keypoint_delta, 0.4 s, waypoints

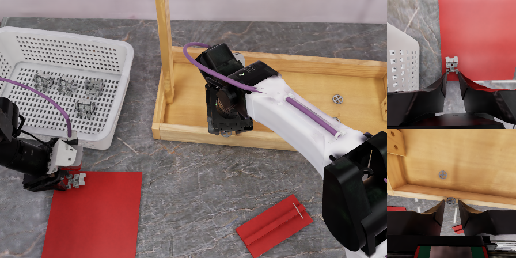R 70 771 418, -1 92 39, 100 -1 7, 38. L -282 819 316, 61 79 0, 2 -1 -100, 31. Camera 841, 0 88 47, 100 0 0

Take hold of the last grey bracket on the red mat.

R499488501494499501503500501 L501495491501501546498500484
